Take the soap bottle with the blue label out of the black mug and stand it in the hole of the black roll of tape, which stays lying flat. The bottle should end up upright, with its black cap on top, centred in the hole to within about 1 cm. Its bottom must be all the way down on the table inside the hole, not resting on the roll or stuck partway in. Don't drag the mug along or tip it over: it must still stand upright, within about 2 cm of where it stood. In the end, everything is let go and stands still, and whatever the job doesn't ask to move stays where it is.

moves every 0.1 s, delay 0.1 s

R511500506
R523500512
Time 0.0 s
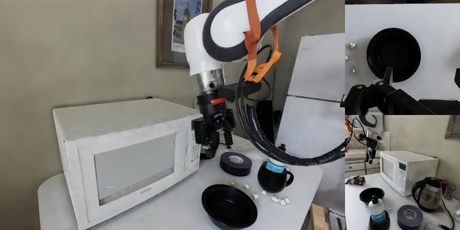C517 R536557353525596485425509435088e615447306

R536500519501500501500
R547499525
R551498526503499502500
R552497525505499504500
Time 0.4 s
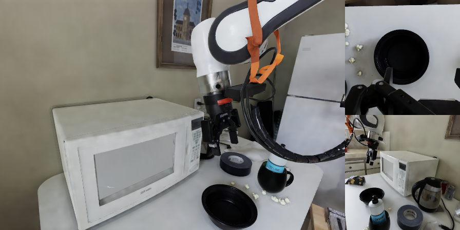C517 R543558358525595484424509436088e618447305

R552497524506499505500
R551498522506498505500
R551499522507498505500
R551500522508498506500
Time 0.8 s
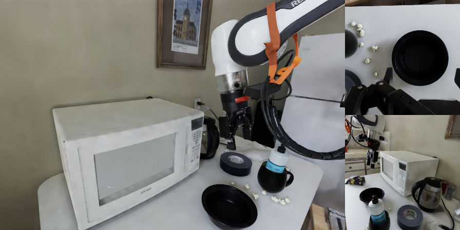C517 R556557365522597487424509436088e625447301

R550500522508499506500
R551501522509499507500
R551501522509498507500
R550501522509498508500
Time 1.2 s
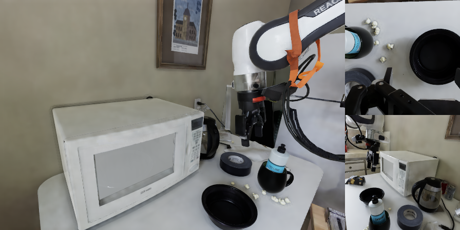C517 R569558372518598493423510437088e632448294

R549502521510498508500
R549502521510498508500
R548502521510498508500
R548503520510498507500
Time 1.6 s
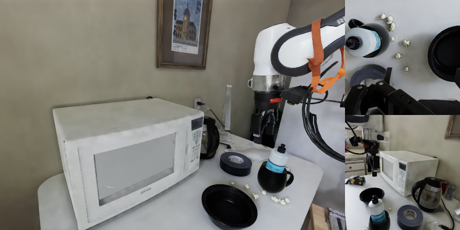C517 R582558380512599500423509437088e639451287

R548504521510499507500
R545505519509499506500
R534504513507498505500
R529504511506498503500
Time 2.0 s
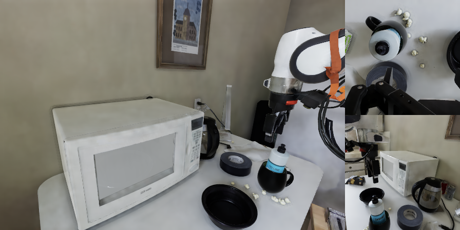C517 R596560387505600508422509438088e643453281

R524503509504498502500
R523503509504498501500
R522503509503499501500
R520503508503499501500
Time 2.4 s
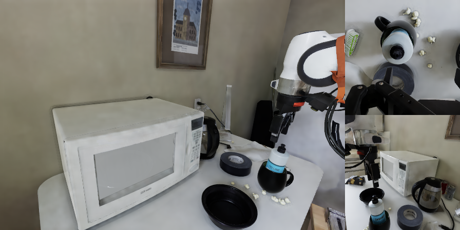C517 R600561389503599510422509438088e644454280

R518503507
R516504506
R515504506
R515504506
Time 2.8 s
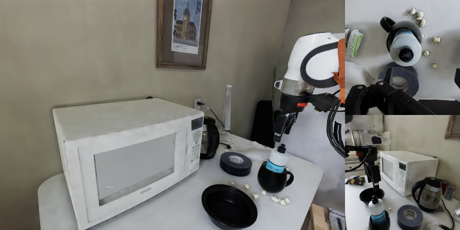C517 R604561391502599511422509438088e644454279

R515504506
R513503505e503501499
R510503504e503502498
R508502503
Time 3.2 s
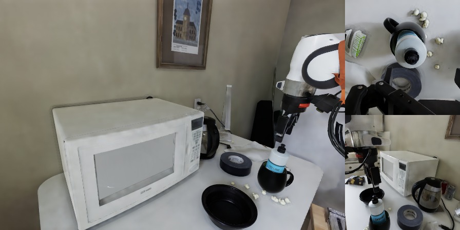C517 R606562392502599511422509438088e644454280

R504502502
R503501502
R503501502
R502501501
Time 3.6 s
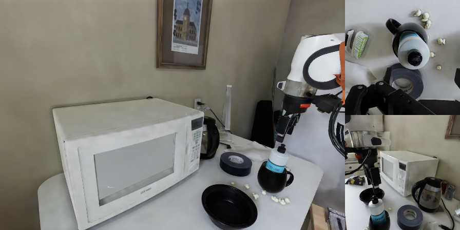C517 R607562392503599512422510438088e644454280

hold
hold
hold
hold
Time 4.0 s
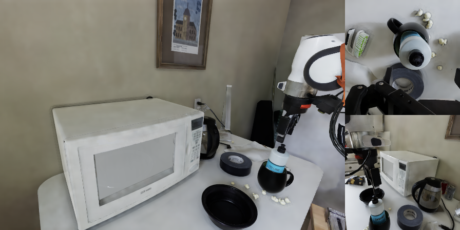C517 R608563392503599512423510437088e644454280

hold
R502509501
R503518502501500501500
R505531503501500502500
R507537503
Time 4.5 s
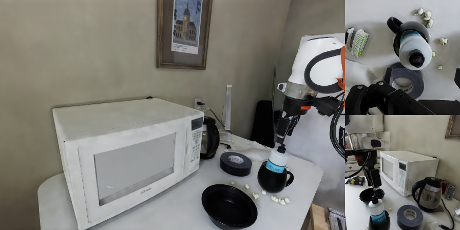C517 R607565393501599514423510437088e644454281

R508537504500500501500
R508527504
R507523505
R507519505
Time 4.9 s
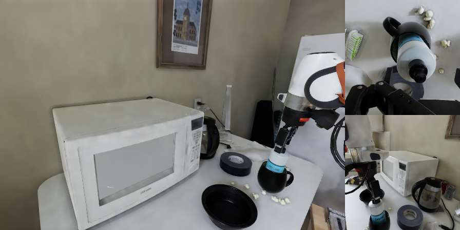C517 R608574393499599514423508437088e642452286

R506518505
R507517504
R507515504
R506514504
